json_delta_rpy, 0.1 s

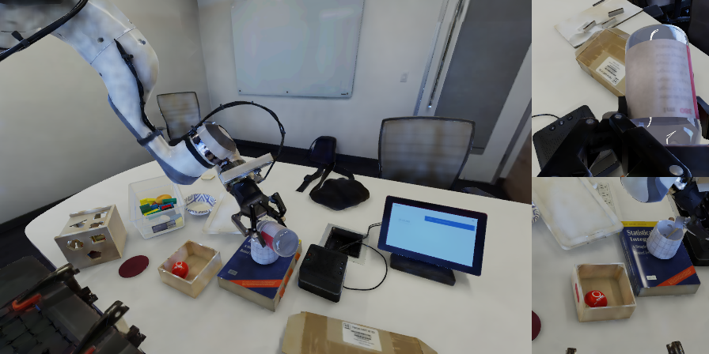R 487 -312 216, -37 -78 -51, -84 51 -17, 62. Camera 115 -494 594, 78 42 -46, 46 -89 -3

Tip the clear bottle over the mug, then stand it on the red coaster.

{"arm": {"position": {"x": -2.0, "y": 1.7, "z": -1.4}, "rotation": {"roll": -0.6, "pitch": -0.8, "yaw": -1.3}, "grip": 0.24}}
